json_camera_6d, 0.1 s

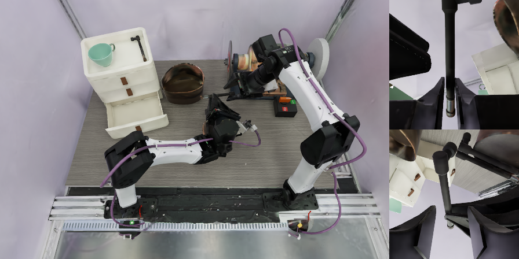R 124 -129 808, -45 27 85, 24 96 -17, 42. L 72 -110 812, 7 -84 54, -41 47 78, 11. Camera 909, -4 -49 -87
{"right": {"position": [0.124, -0.129, 0.808], "rotation": [0.861, -0.130, 0.492, 0.242, 0.955, -0.171], "gripper": 0.042}, "left": {"position": [0.072, -0.110, 0.812], "rotation": [0.910, 0.277, 0.308, -0.408, 0.474, 0.781], "gripper": 0.011}}

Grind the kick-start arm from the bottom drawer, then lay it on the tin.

{"right": {"position": [0.111, -0.136, 0.815], "rotation": [0.831, -0.169, 0.531, 0.270, 0.956, -0.118], "gripper": 0.042}, "left": {"position": [0.072, -0.110, 0.812], "rotation": [0.910, 0.277, 0.308, -0.408, 0.474, 0.781], "gripper": 0.000}}
